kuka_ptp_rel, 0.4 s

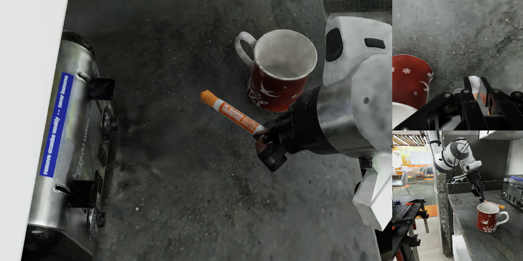R joints 49 38 -41 -137 -25 182 80, 552 34 78, 33 -29 -90, 63 78 -2, 18. Camera 631 282 558, 3 -46 -89, -100 -7 0

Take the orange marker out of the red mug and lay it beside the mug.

PTP_REL {A1 1.11, A2 5.82, A3 0.38, A4 1.65, A5 2.35, A6 2.79, A7 2.10}
GRIP(0.4)
